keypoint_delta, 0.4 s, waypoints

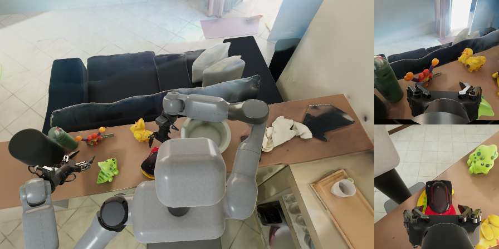R -152 1067 397, -30 84 -45, -85 -1 53, 89. L -495 1020 365, 26 59 77, 95 0 -32, 89. Camera 1190, 0 89 46, 100 0 0

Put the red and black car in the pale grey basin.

R480554469503501499502502498
